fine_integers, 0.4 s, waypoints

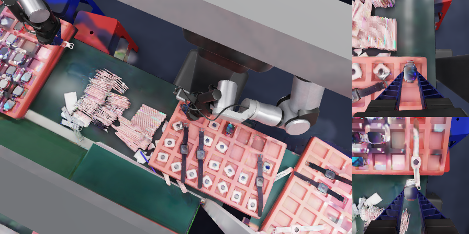R 179 -692 136, 4 -26 -97, -100 -8 -2, 35. L 199 -51 63, 5 -47 -88, -100 0 -6, 38. Camera 453 14 1086, -19 -9 -98, -42 91 0
17865,-69240,13642,21724,-20103,3059,3507,19903,-5051,6317,19544,-19877,5468,3805

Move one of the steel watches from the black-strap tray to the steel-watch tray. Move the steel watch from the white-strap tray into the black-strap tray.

10387,-76715,12378,21192,-20376,3020,2422,19775,-5148,7286,19459,-19939,5466,4674
